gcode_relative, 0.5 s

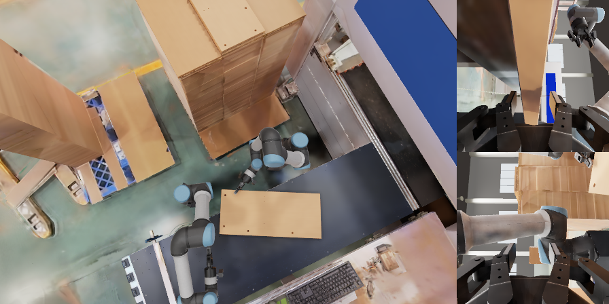R 400 -422 251, -94 34 0, 1 1 -100, 44. L 138 -106 12, 47 -88 0, 0 0 100, 45. Camera 196 -194 1941, -18 8 -98, 42 91 0

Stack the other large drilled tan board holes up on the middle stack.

T1 G91 G1 X0.0 Y0.0 Z0.0 A0.0 B0.0 C0.0 S44.6
T2 G91 G1 X2.3 Y-4.7 Z0.5
